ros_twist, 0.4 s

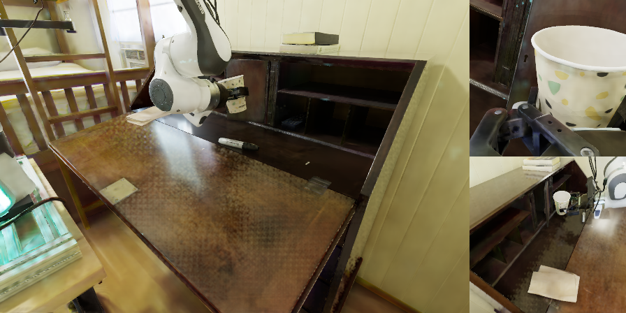R 644 -126 112, 95 24 -21, 30 -91 30, 76. Camera 60 -665 299, 65 60 -47, 68 -73 0

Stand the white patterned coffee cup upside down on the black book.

twist: {linear: {x: -0.023, y: -0.016, z: 0.098}, angular: {x: -0.68, y: -0.22, z: 0.05}}
gripper: {position: 0.075}
